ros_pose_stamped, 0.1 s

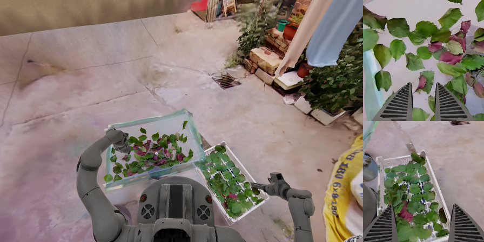R 344 -560 584, 56 14 -82, 24 -97 0, 119. L 623 416 473, 25 16 -95, -12 -97 -20, 50. Camera -68 -20 1695, 64 -1 -77, 0 -100 1
right_pose: {position: {x: 0.3441, y: -0.5601, z: 0.5837}, orientation: {x: -0.946, y: -0.117, z: -0.299, w: 0.039}}
right_gripper: {position: 0.1188}
left_pose: {position: {x: 0.6226, y: 0.4159, z: 0.4728}, orientation: {x: -0.986, y: 0.072, z: -0.121, w: 0.092}}
left_gripper: {position: 0.0502}

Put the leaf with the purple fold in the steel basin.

right_pose: {position: {x: 0.3442, y: -0.5600, z: 0.5837}, orientation: {x: -0.946, y: -0.116, z: -0.299, w: 0.040}}
right_gripper: {position: 0.1187}
left_pose: {position: {x: 0.6266, y: 0.4069, z: 0.4384}, orientation: {x: -0.982, y: 0.087, z: -0.124, w: 0.116}}
left_gripper: {position: 0.0513}
